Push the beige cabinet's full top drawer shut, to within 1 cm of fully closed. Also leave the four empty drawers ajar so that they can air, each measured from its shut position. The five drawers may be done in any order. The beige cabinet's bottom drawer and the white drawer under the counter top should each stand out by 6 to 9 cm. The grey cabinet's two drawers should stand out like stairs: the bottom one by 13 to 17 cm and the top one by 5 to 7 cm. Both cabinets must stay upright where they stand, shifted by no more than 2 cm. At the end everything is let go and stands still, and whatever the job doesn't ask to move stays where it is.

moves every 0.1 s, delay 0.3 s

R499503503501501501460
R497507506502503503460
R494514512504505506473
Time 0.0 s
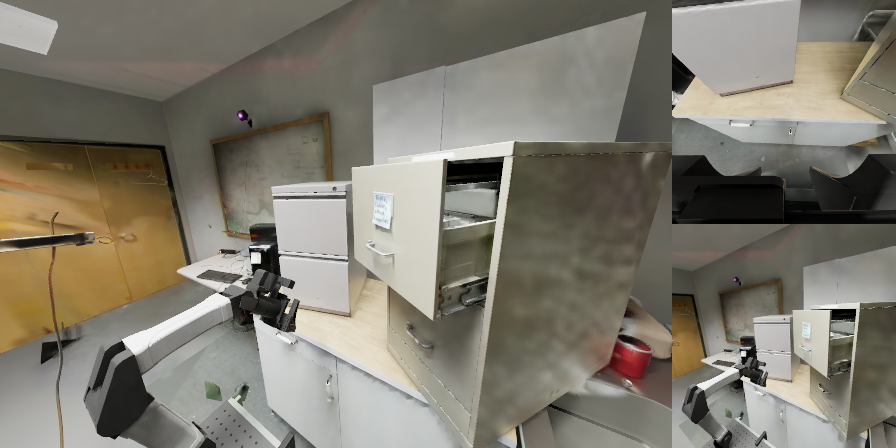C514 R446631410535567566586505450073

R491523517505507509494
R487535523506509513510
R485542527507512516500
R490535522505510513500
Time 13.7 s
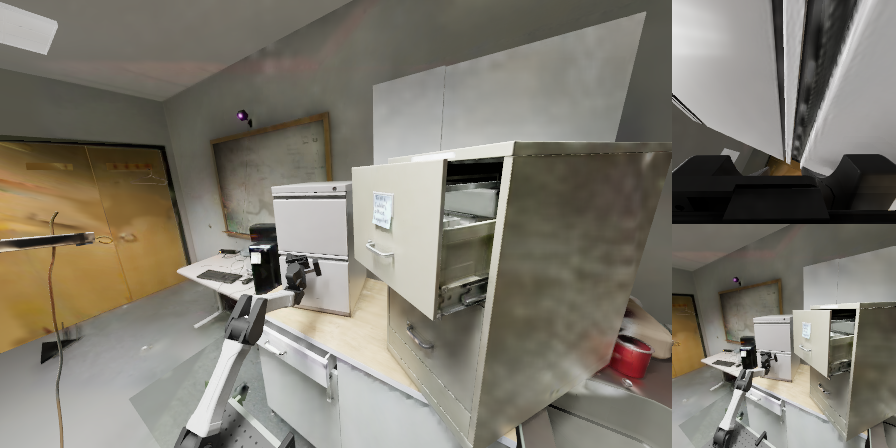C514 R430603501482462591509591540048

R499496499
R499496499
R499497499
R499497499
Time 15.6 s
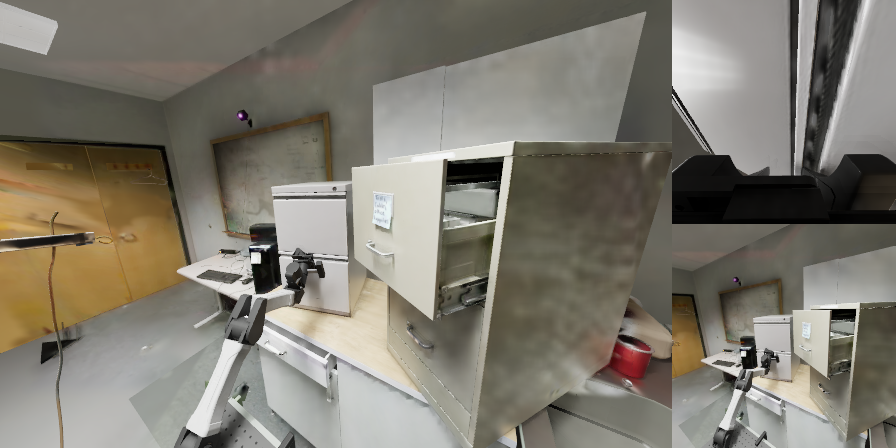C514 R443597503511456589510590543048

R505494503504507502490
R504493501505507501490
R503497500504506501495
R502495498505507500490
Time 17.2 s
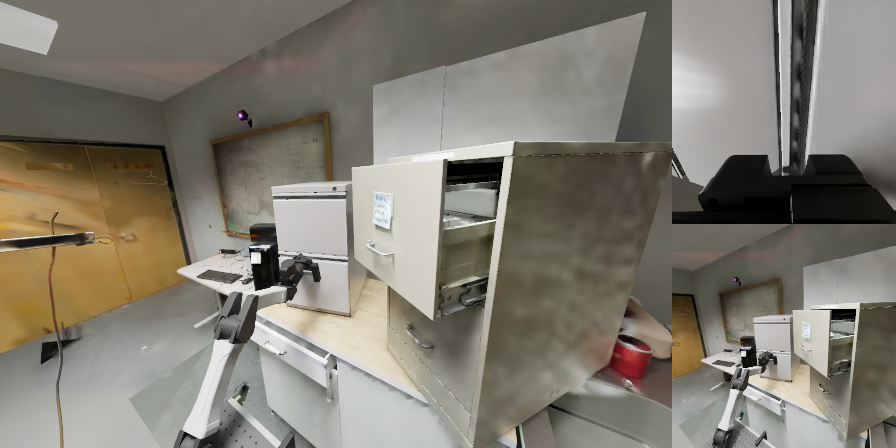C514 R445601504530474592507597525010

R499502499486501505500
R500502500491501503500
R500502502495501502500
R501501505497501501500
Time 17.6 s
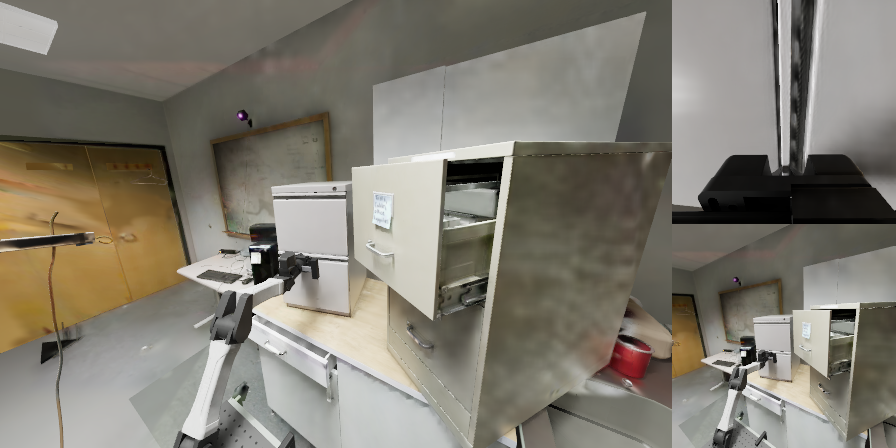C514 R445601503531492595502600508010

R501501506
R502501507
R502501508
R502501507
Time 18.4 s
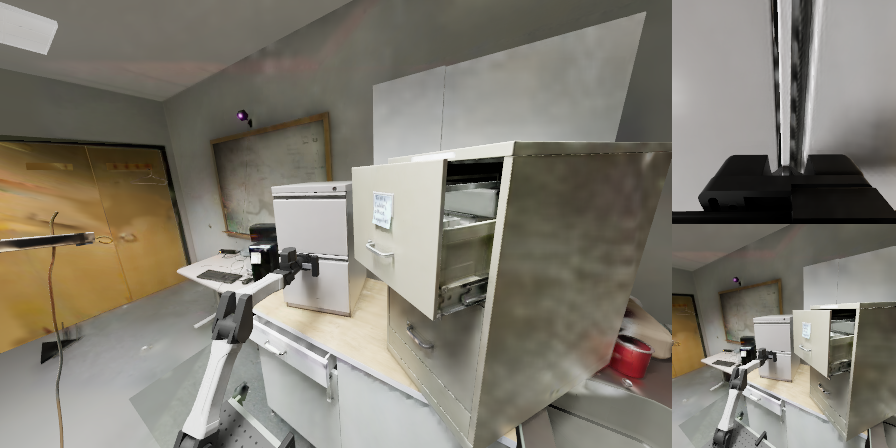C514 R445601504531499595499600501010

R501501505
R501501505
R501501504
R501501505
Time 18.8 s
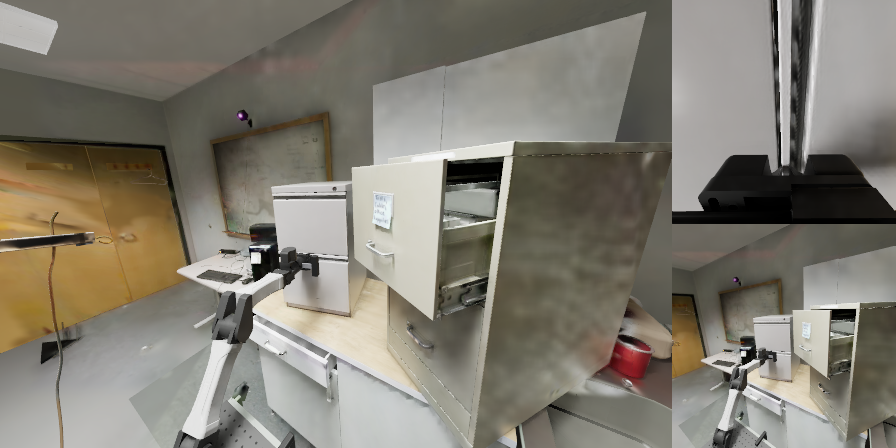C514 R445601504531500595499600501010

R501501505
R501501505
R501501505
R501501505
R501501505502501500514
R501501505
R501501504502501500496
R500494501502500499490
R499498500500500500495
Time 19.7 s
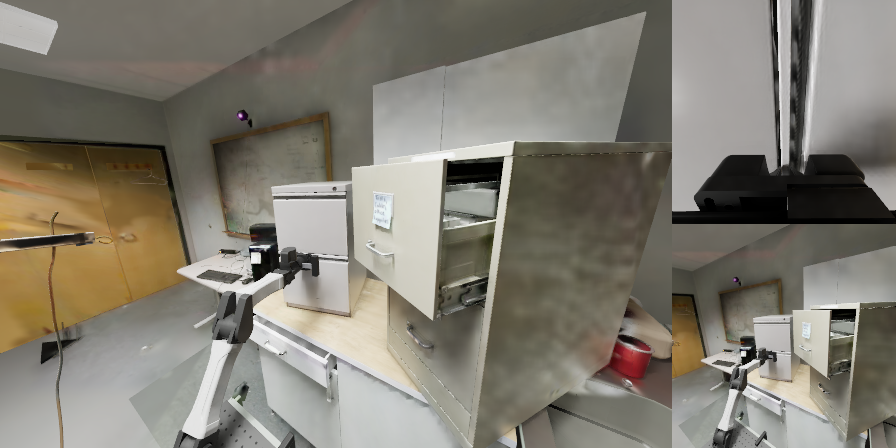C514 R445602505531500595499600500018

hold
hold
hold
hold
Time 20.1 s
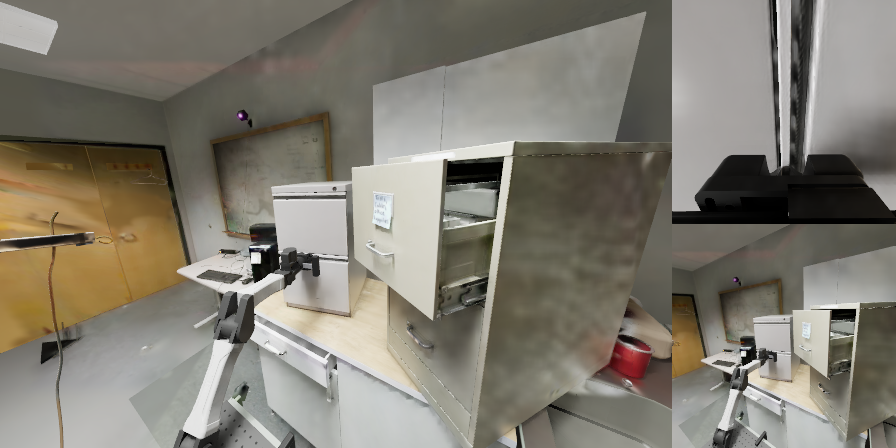C514 R446601506532498595500600503012

R499502500499500500506
R499503500499500500506
R499506500499500500533
R499506500500500500530
R499502499502500499519
R499499499503500499514
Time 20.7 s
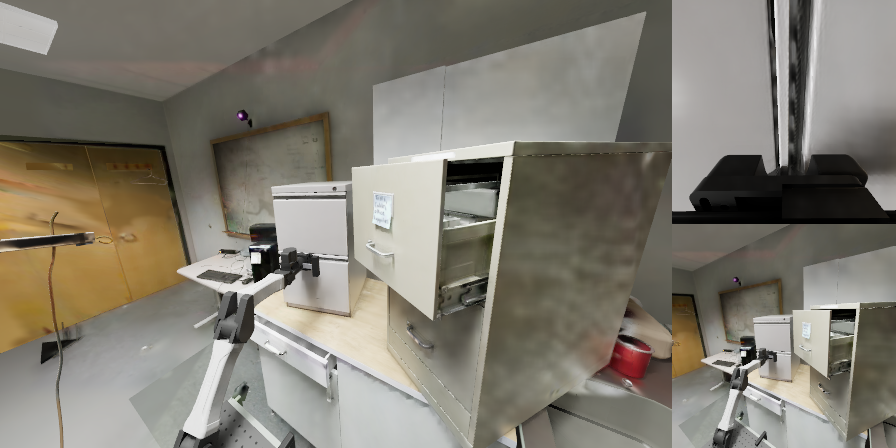C514 R446602506532499595499600501021

R498500495502500499514
R496500491501500500514
R493500483500500500514
R491500474499499500514
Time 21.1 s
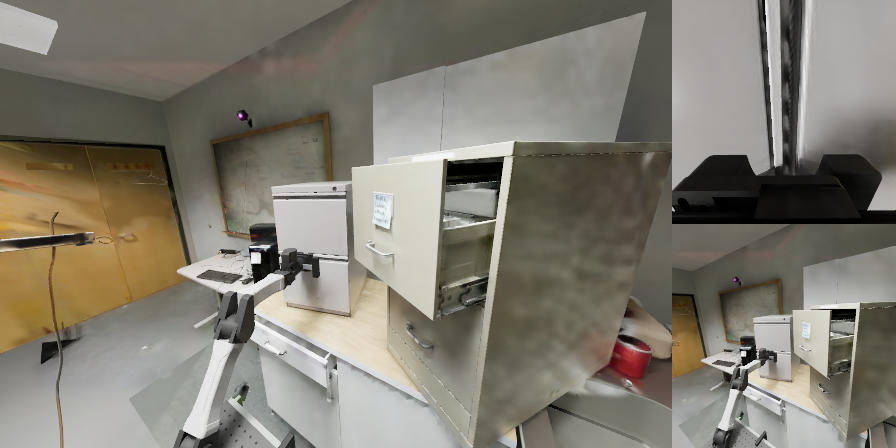C514 R446603506532501595499600500031

R488501465497499501514
R487501462496498501514
R489501469495498501514
R490500473496498501514
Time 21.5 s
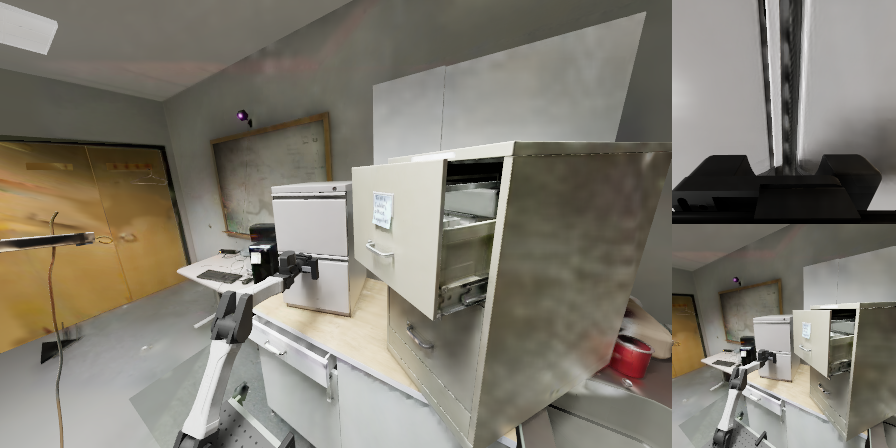C514 R445603504534496594500600504031

R491500475497498501514
R491501474497498501514
R491501475496498501514
R492501478496498501514
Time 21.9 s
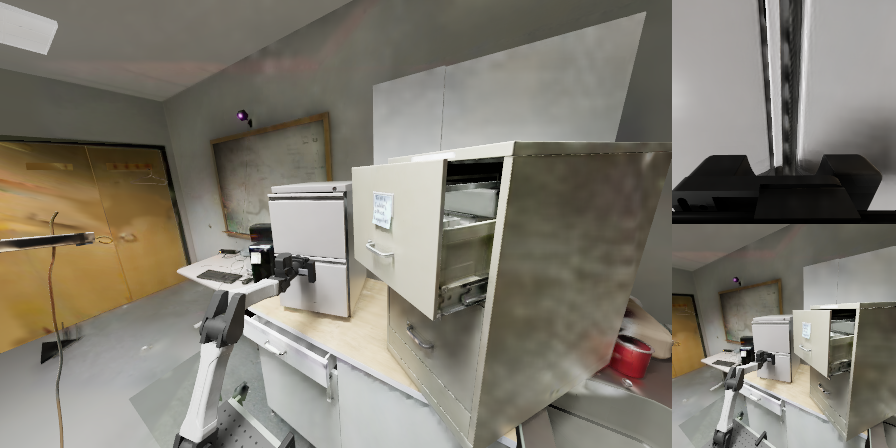C514 R443603497534497594500600503031

R492501479497498501514
R492501479497498501514
R494500483497498501514
R495500488497498501514
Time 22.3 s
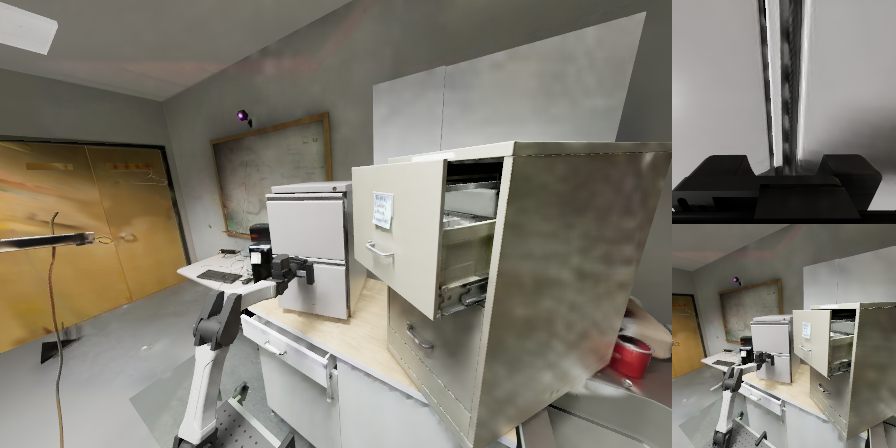C514 R442603493534497594500600503031

R496500490497498501514
R496500490497498501514
R496500490497498501514
R496500490497498501514
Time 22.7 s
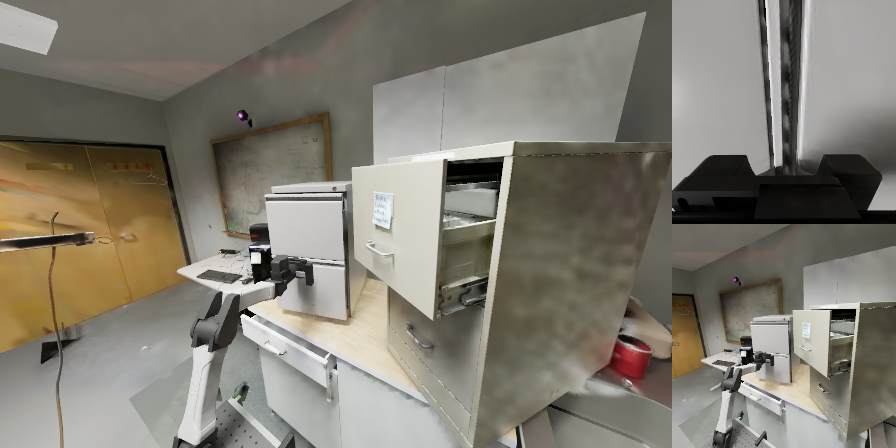C514 R441603492534497594500600503031

R496500490497498501514
R496500490497498501514
R496500490497498501514
R496500490497498501514
R496500490497498501514
R496500490497498501514
R496500490497498501514
R496500490497498501514
R496500490497498501514
R497498496496498501495
R497496501495498501495
R497494501496498501490
R497494500497498501490
R497495500499498500490
R497499500499498500492
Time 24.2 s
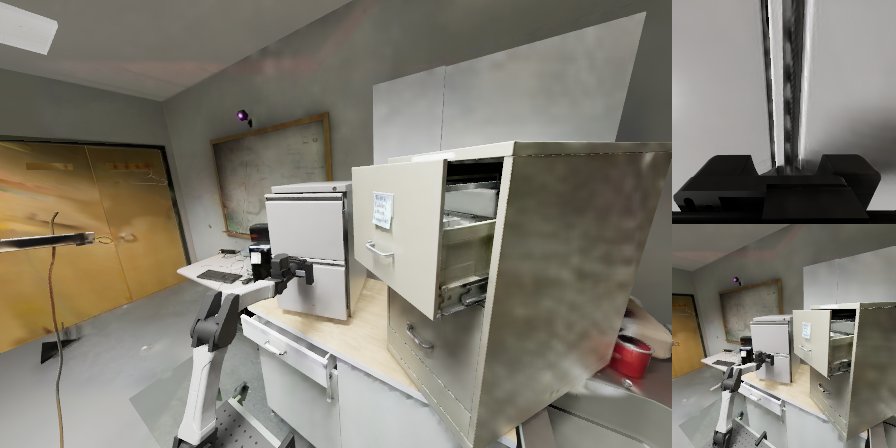C514 R441603492534500594499600501024

R497499500500498500495
R497500500500498500495
R496500496500498500495
R495500493500498500495
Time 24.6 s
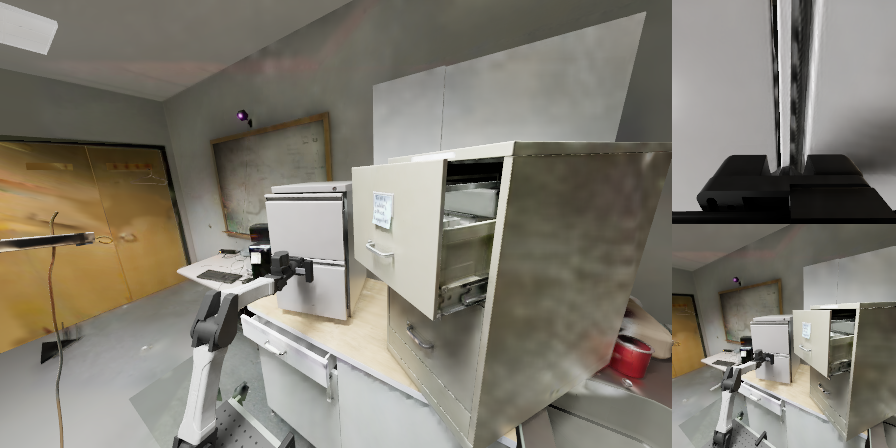C514 R441601492534501594499600499011

R492501485500498500505
R489501476
R485501463
R482502453497498501500
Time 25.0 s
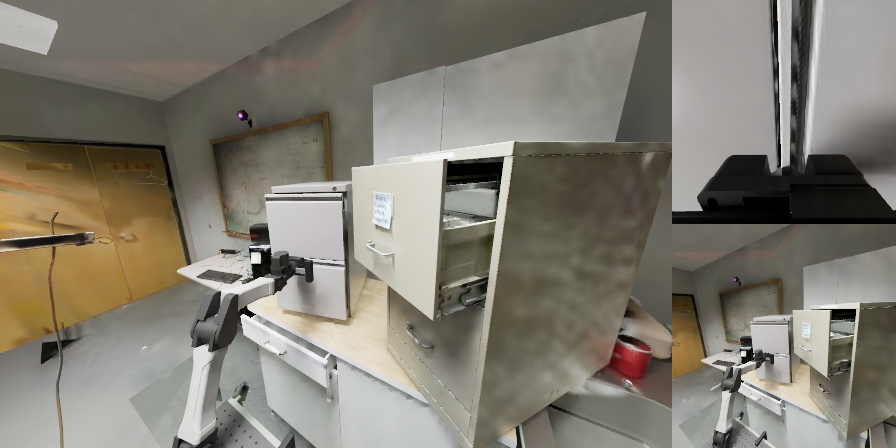C514 R441601492534501594499600500010

R481502450496498501500
R481502450497498501500
R483502457497498501500
R484502462498498501500
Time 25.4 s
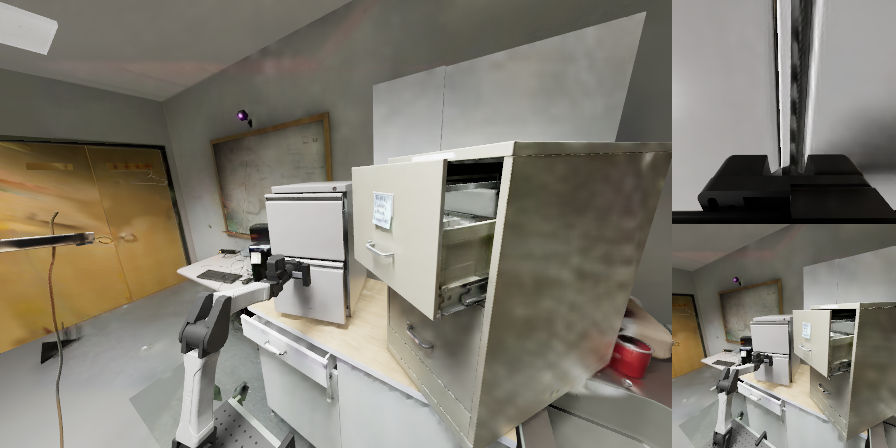C514 R438601484534499594499600502010

R488501472
R490502478
R492502485
R493502489
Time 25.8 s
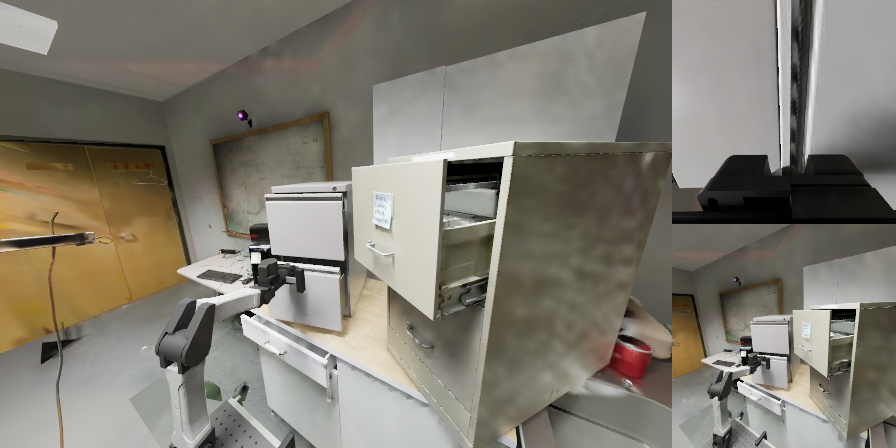C514 R435601473534500594499600500010

R494502490499498500514
R494501491499498500510
R492502486499498500507
R491503482498498500496
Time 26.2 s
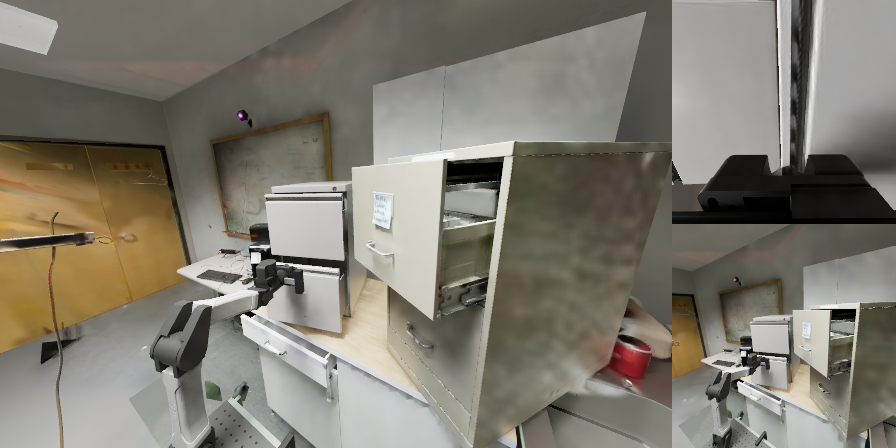C514 R434601471534500594499600500011

R489505475
R488505470
R499502466499502500500
R510500466500505500500
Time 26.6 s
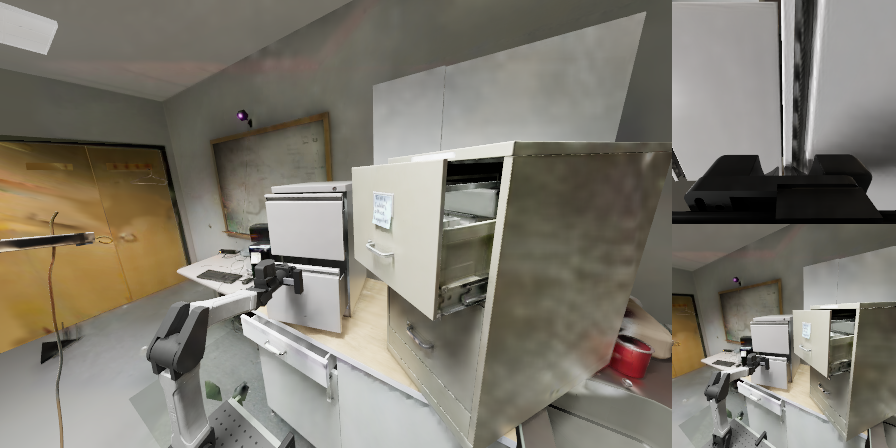C514 R433600469533500594499600501019

R523499466500509500500
R532500464500511500500
R534501465500512500500
R534501464500513500500
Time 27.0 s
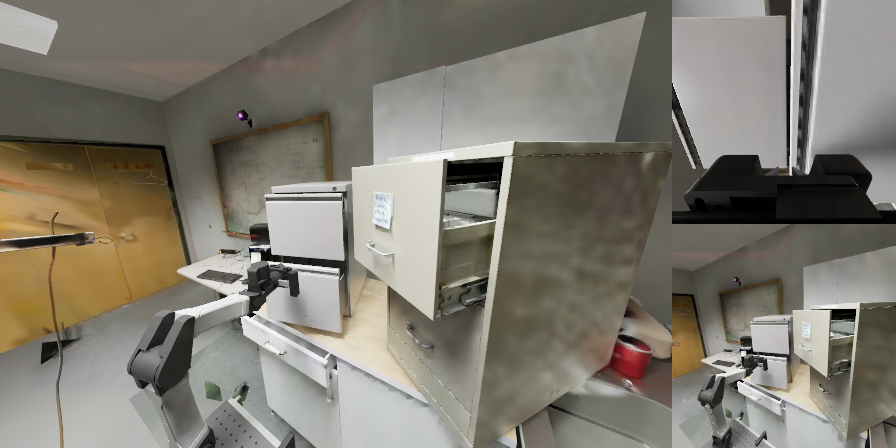C514 R431597462533497594500600503019

R533500464500513500500
R534500463500513500500
R525504472499510500500
R525505471498510500495
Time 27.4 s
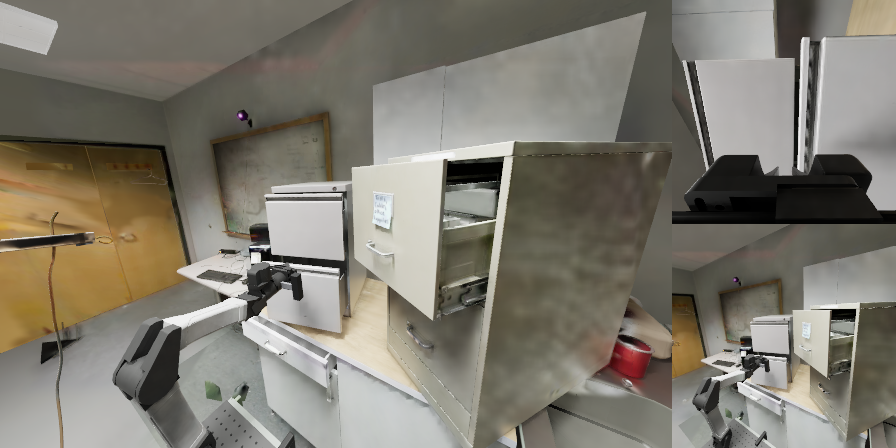C514 R442592452544493589502600507019

R527506470498511500495
R531506465498512500495
R526508471498510501494
R524508472498510501493
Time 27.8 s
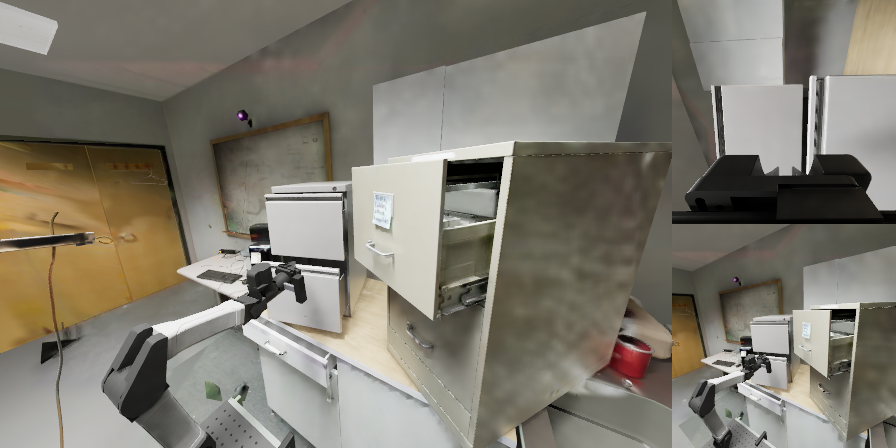C514 R450587444553489584505599511015

R525509471497511501495
R531507466498512501500
R525509471497510501500
R525509471497510501500
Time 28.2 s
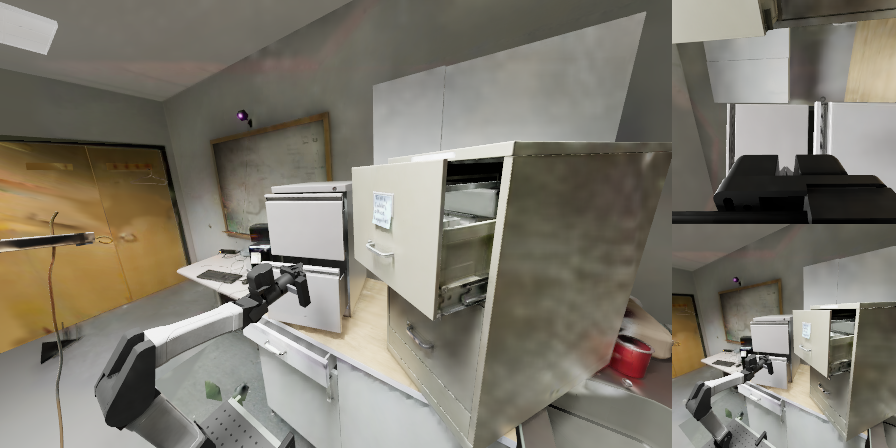C514 R458584437561485578507599513000

R525508471497510501500
R529506467498512500500
R523507473498510501500
R521504473498510500500
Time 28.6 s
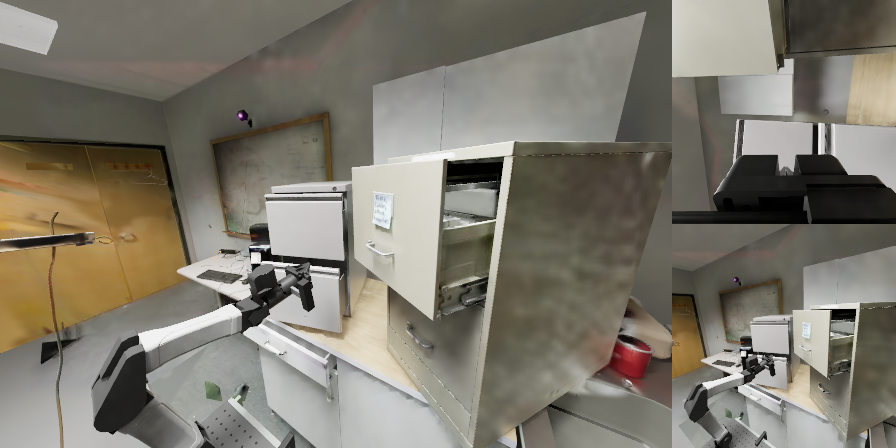C514 R466581429568482571510598514000

R523500470499510499500
R528496465499512498500
R522496470499510499500
R519492472500509498500
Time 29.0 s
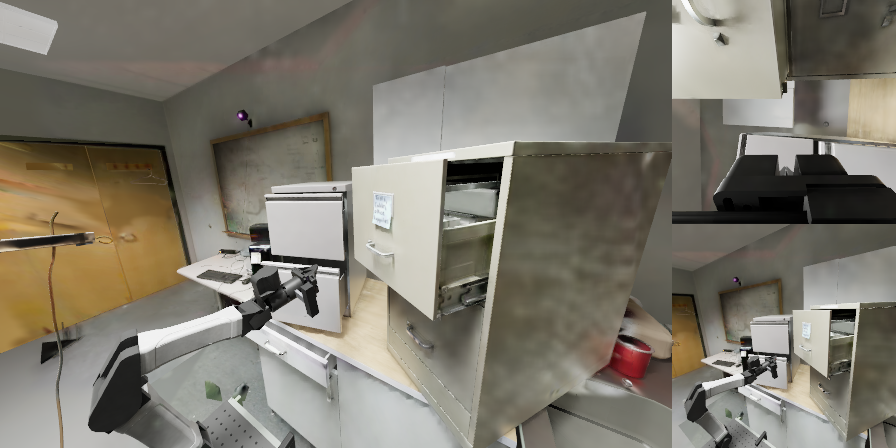C514 R475580422575482563512598514000

R521489471500510497500
R527489466500512497500
R522493472500510497500
R523495474499509498500
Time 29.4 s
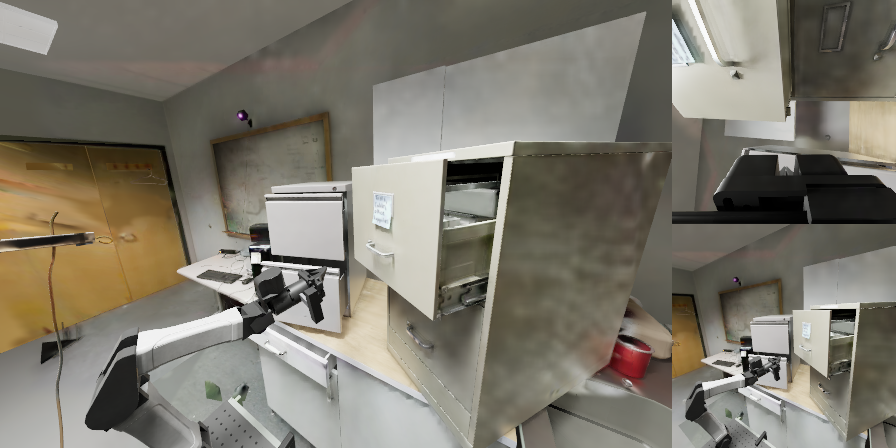C514 R483578414581480555515598514000

R526497474499510498500
R532495470499512498500
R525498475499510498500
R524497475499510498500
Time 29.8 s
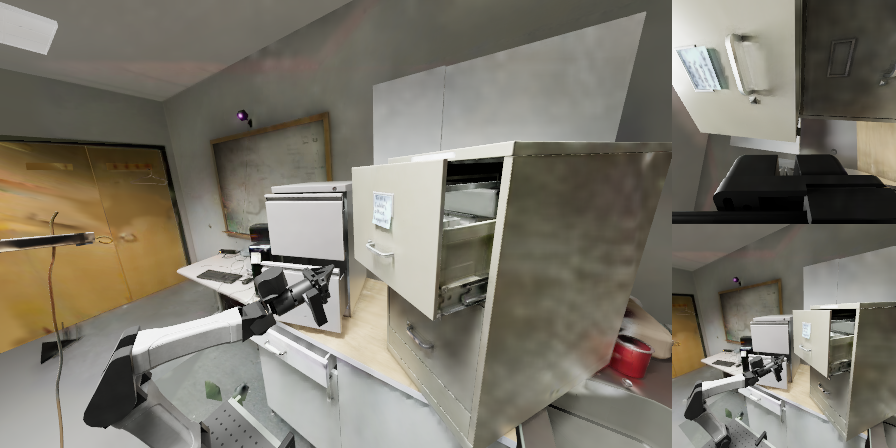C514 R489573406585476547520597514000

R526496473499510498500
R530493470499512497500
R524496474498510498500
R520498478498509498500
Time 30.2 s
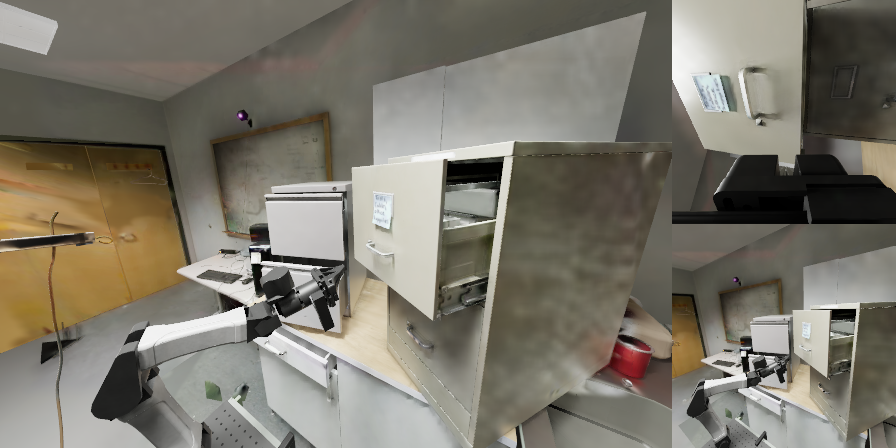C514 R497570398589474538523596514000

R517499480498508499500
R518499480498508499500
R518500480498508499500
R515502483498507499500
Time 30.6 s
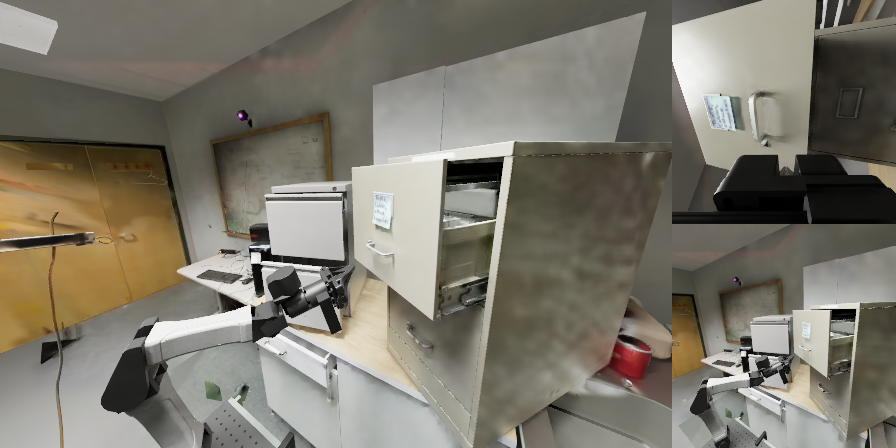C514 R505567391591470529527595512000

R513503486498506500500
R511504487498505500500
R511503487498505500500
R511503487498505500500
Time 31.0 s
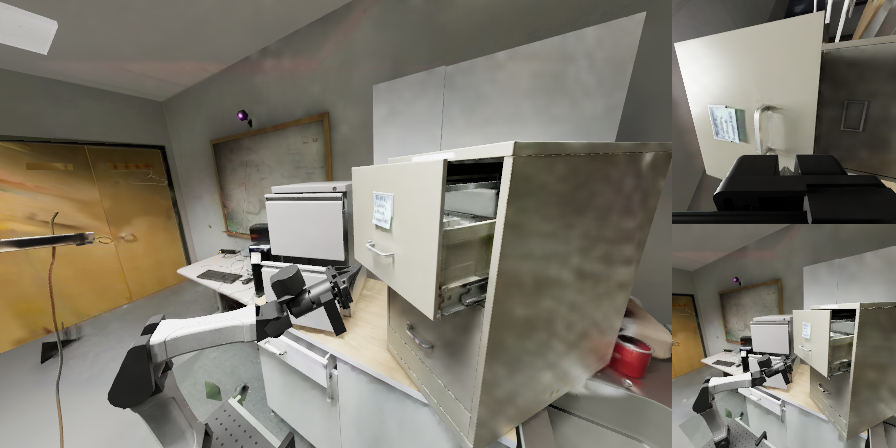C514 R509565387592469524529595511000

R511503487498505500500
R510504488498505500500
R507505490498504501500
R506506492498504501500
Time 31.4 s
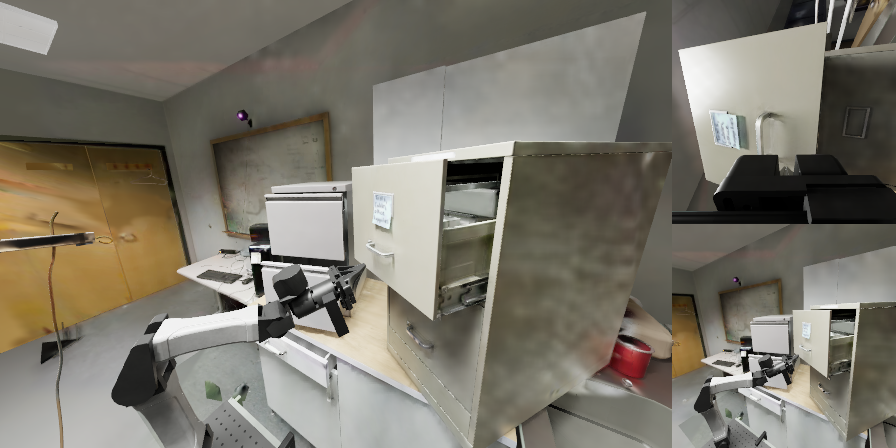C514 R512564385592468522531595511000

R505506493498503501500
R505507493498503501500
R505508494498503501500
R505508494498503501500
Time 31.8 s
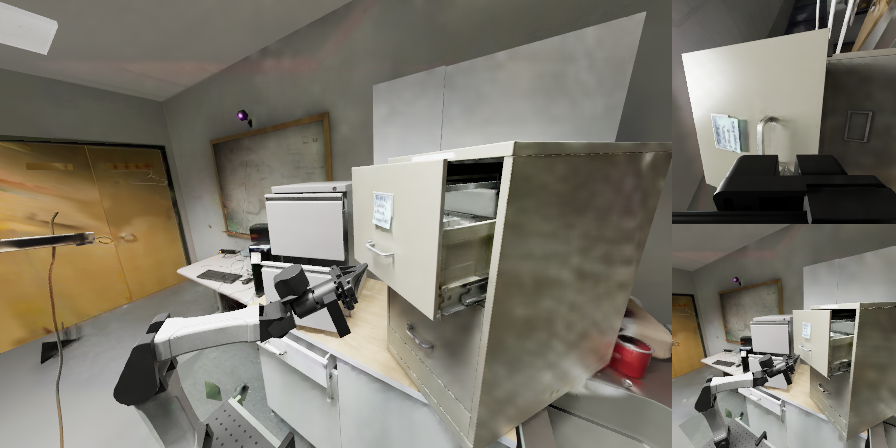C514 R513563384592467520531594510000

R504508495498502501500
R504508496
R503508499
R502508501
R501508502
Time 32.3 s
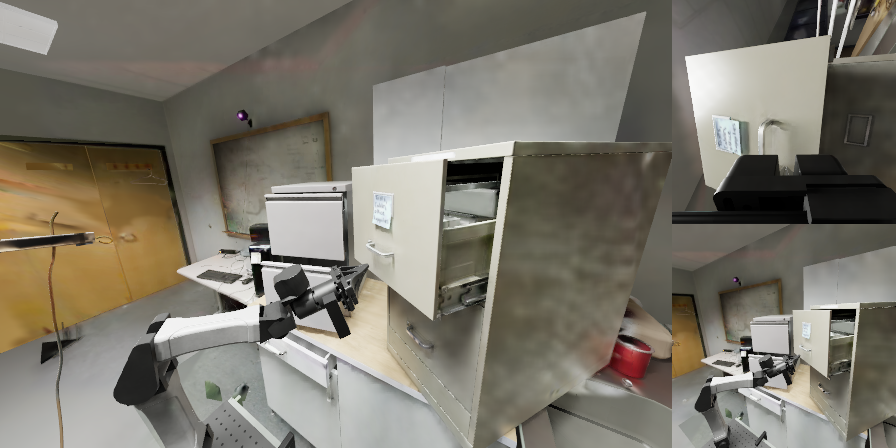C514 R513563382592467519532594509000

R501506502
R500504502
R500501501
hold
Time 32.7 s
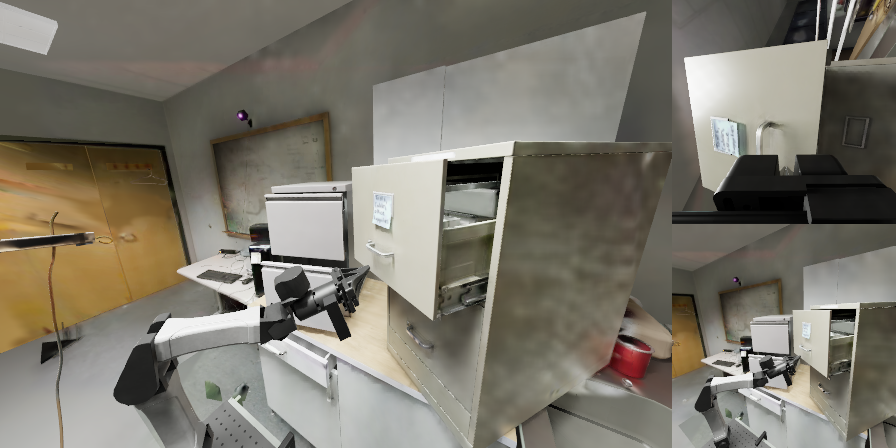C514 R514564381593467518532595508000

hold
R506501503
R512501504
R516500505
R516495505
R511486503
R506480502501500496500
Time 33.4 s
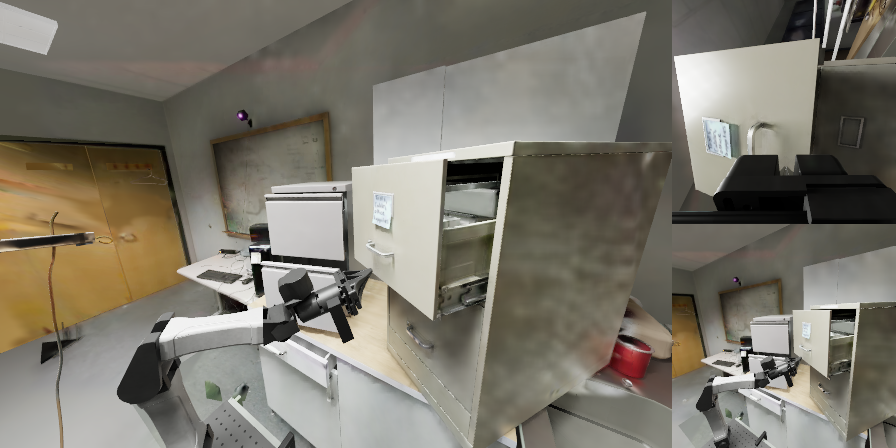C514 R517567382594470519529595507000

R505480502501500496500
R507481503501500496500
R512481504502500495500
R514482505502500495500
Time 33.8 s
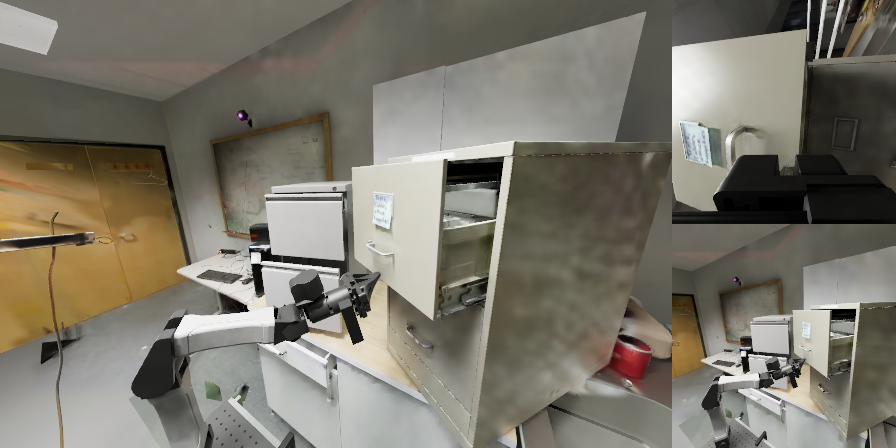C514 R521570384594472519527596506000

R517482507503500495500
R518483507503500495500
R522484509503500495500
R525485509503500495500
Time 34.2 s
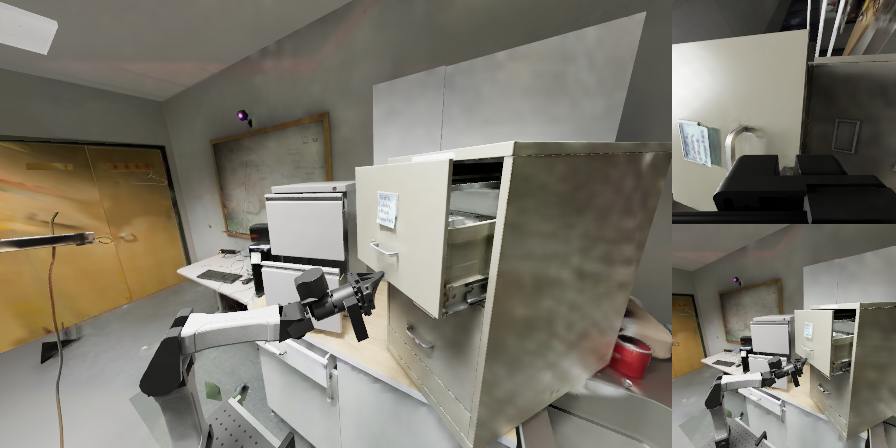C514 R525570385594473519526596505000

R530486510503501495500
R534487512503501495500
R538487513503501495500
R541487514503501496500
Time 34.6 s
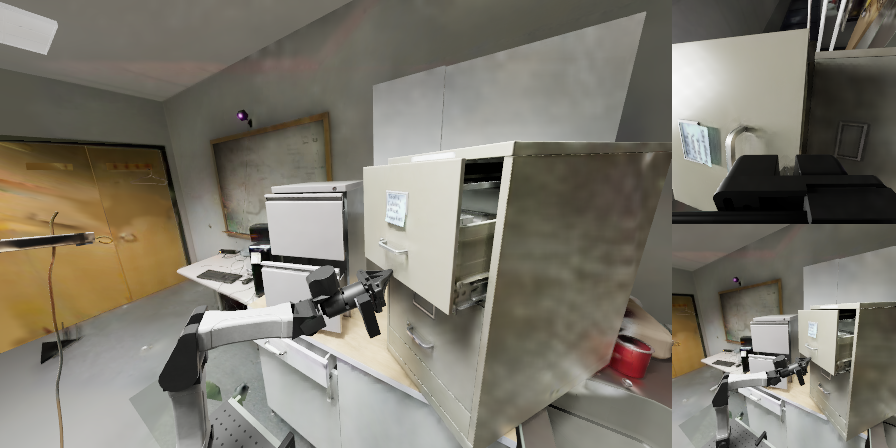C514 R532570388594473520527596505000

R537487513502502497500
R531487511502502497500
R522487507502502498500
R516487505502502498500
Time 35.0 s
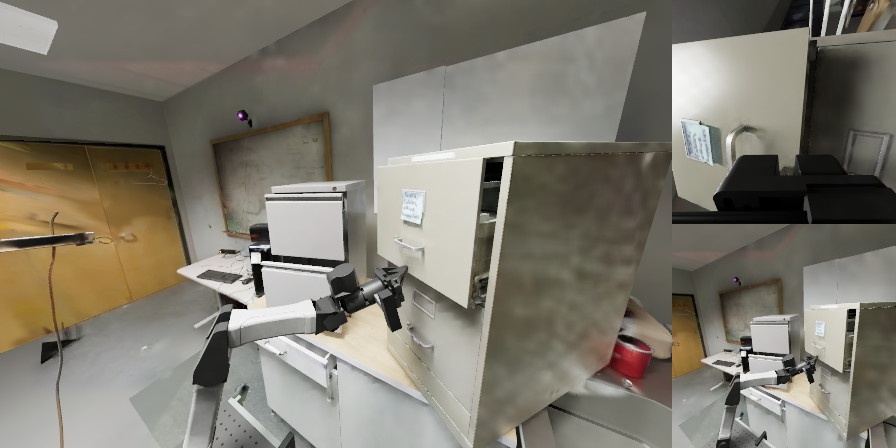C514 R544570393593471521529596506000

R512487504502502498500
R510487503503502498500
R509487502503502497500
R508488502503502497500
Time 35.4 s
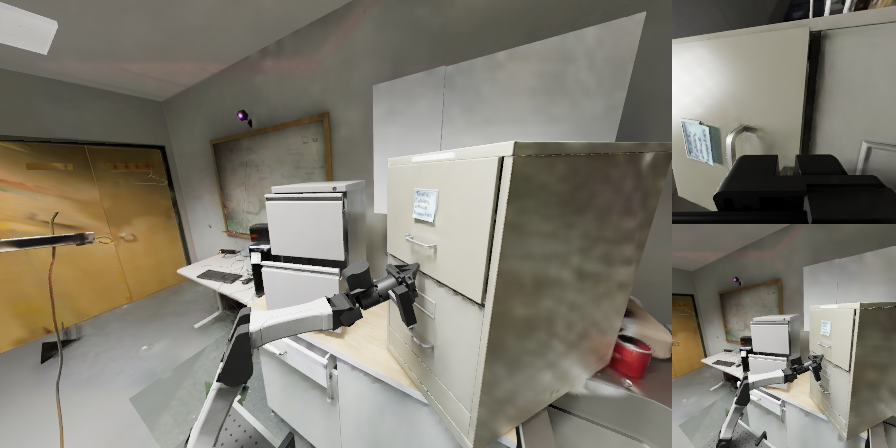C514 R552570396593471521528596506000

R507487502503502497500
R500500500500500500500
hold
R496500498
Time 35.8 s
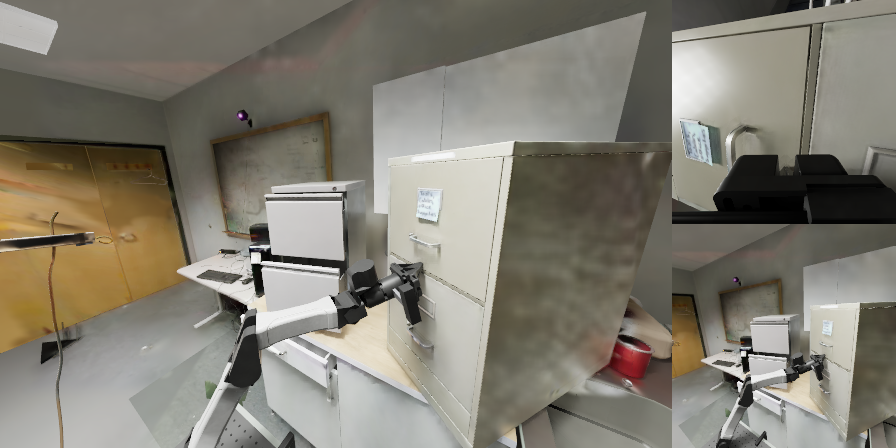C514 R555570397593471521528596506000

R496500498
R496500498
R496499498
R496498499
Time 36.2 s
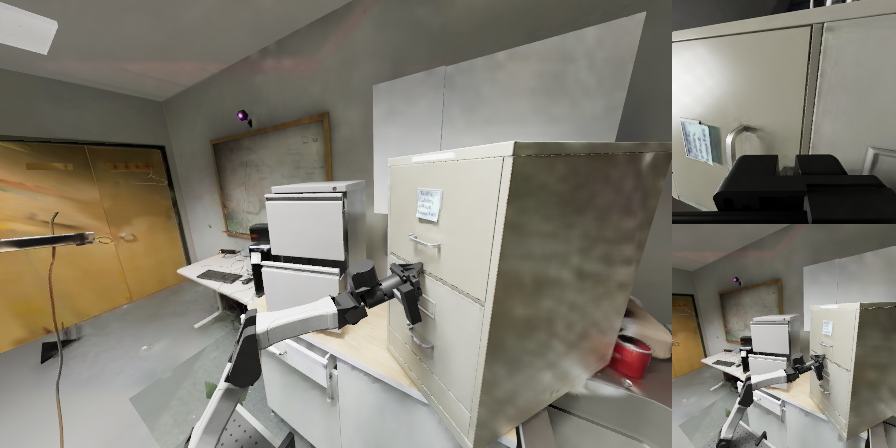C514 R555570397593471521529596505000

R496498499
R496498499
R496498498
R496497499
